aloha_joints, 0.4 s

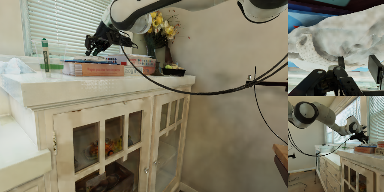R joints -2 53 -2 -53 -4 151 5, 947 -47 99, 70 -7 -71, 8 100 -2, 38. Camera 396 509 63, 42 -89 -20, -90 -44 6
[-0.027, 0.922, -0.034, -0.917, -0.065, 2.634, 0.090, 0.43]

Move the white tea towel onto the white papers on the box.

[-0.056, 0.953, 0.005, -0.889, -0.043, 2.660, 0.040, 0.00]
